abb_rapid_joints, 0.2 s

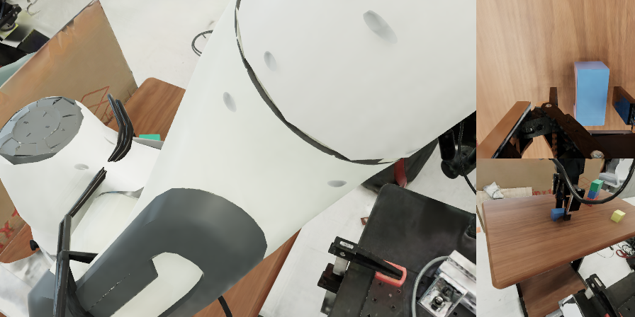R joints 22 30 -10 -121 8 150 101, 558 109 24, -2 -1 -100, 100 -9 -1, 60. Camera 299 291 707, 28 -53 -80, -88 -47 0
MoveAbsJ [21.8,30.0,-10.3,-121.2,8.3,149.5,100.7], vmax, fine, tool0;
g_MoveTo 60.2;

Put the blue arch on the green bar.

MoveAbsJ [21.1,30.3,-9.6,-121.1,8.7,150.7,98.8], vmax, fine, tool0;
